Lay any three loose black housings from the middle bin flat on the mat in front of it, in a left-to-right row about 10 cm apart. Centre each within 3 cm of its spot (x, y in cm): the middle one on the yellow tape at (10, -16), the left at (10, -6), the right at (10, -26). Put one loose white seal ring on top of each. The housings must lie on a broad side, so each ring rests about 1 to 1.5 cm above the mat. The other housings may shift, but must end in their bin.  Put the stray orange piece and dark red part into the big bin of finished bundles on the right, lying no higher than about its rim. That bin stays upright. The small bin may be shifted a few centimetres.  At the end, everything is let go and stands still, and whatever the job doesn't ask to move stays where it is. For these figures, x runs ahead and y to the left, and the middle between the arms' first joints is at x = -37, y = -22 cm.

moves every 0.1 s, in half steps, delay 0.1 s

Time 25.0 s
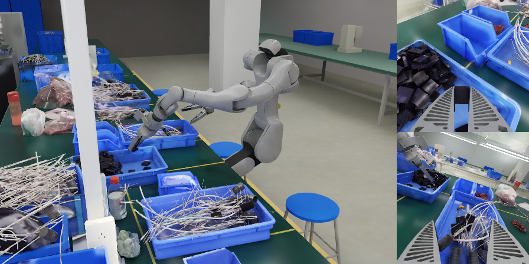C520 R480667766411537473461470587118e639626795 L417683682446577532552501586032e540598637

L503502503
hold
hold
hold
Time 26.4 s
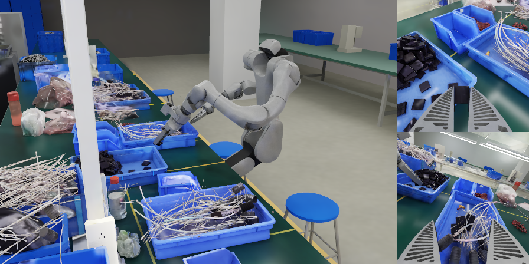C520 R480667766411537473461470587118e639626795 L450680695443577528545501589032e562621625

L615568535
L602572535501496498500
L587570531
L554566522e536504488
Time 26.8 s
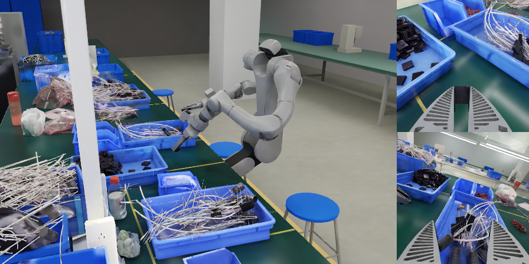C520 R480667766411537473461470587118e639626795 L471692702442577527543501590032e575630623

L529566508e518490485
L503542492
L499528496
L501524498
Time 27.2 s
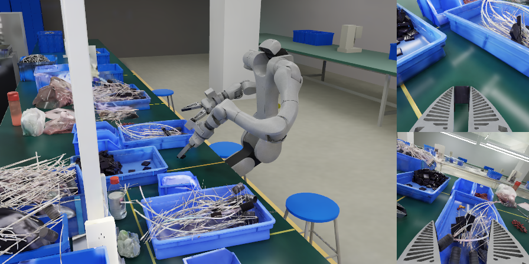C520 R480667766411537473461470587118e639626795 L476703704443577527543501590032e580631622

L501520498
L500512500
L502506501
L500504500e495492496
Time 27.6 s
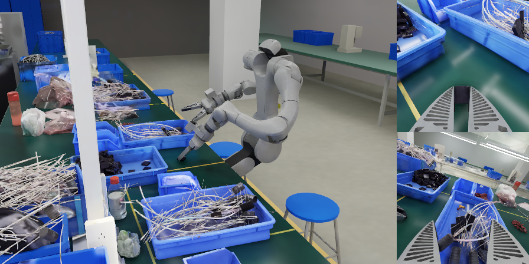C520 R480667766411537473461470587118e639626795 L476705704443577527543500590032e580631622

Le495492496
L497500497
hold
hold
